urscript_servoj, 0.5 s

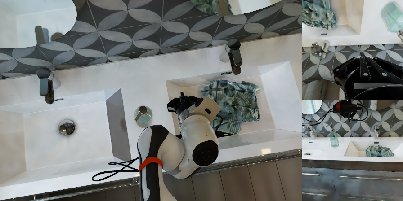R joints 1 -15 0 -142 36 165 -43, 588 -3 344, 63 15 -76, -22 97 1, 0. Camera 294 74 1375, 25 3 -97, 12 -99 0
servoj([0.0140, -0.2560, -0.0038, -2.4756, 0.6305, 2.8878, -0.7567])
rq_move(255)

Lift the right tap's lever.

servoj([0.0662, -0.0798, -0.1683, -2.3052, 0.8882, 2.8496, -1.1193])
